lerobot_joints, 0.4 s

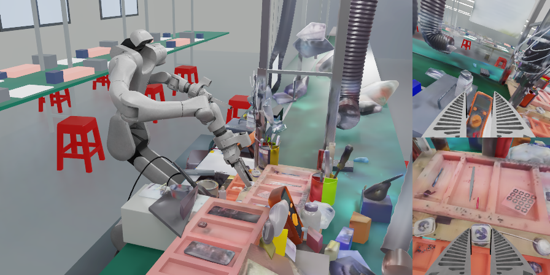R joints -15 -61 -65 -104 113 -46 -49, 612 -225 101, 50 7 -86, 14 -99 0, 41. L joints 142 -2 -29 -168 -46 27 3, 356 315 262, 94 3 -35, 14 -94 30, 55. Camera 964 -1731 859, -32 88 -34, 94 34 0
{"right_j1.pos": -14.8, "right_j2.pos": -60.6, "right_j3.pos": -65.2, "right_j4.pos": -104.2, "right_j5.pos": 113.5, "right_j6.pos": -45.7, "right_j7.pos": -49.2, "right_grip.pos": 34, "left_j1.pos": 142.4, "left_j2.pos": -1.7, "left_j3.pos": -28.8, "left_j4.pos": -167.5, "left_j5.pos": -45.8, "left_j6.pos": 27.2, "left_j7.pos": 3.1, "left_grip.pos": 46}

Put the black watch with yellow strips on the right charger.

{"right_j1.pos": -15.1, "right_j2.pos": -60.7, "right_j3.pos": -65.3, "right_j4.pos": -104.0, "right_j5.pos": 113.4, "right_j6.pos": -45.7, "right_j7.pos": -48.9, "right_grip.pos": 45, "left_j1.pos": 142.4, "left_j2.pos": -1.7, "left_j3.pos": -28.8, "left_j4.pos": -167.5, "left_j5.pos": -45.8, "left_j6.pos": 27.2, "left_j7.pos": 3.1, "left_grip.pos": 47}
